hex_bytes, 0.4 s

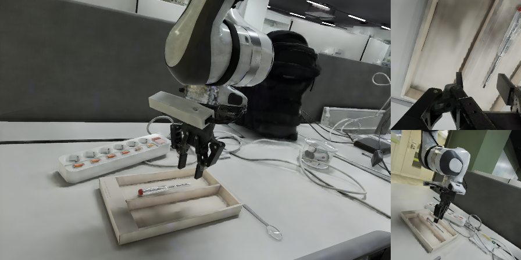R 43 293 520, 2 100 -1, -77 2 63, 49. Camera 370, 7 35 93, 98 -18 0

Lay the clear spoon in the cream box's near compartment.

72051E7EF7FF7FD2B774D
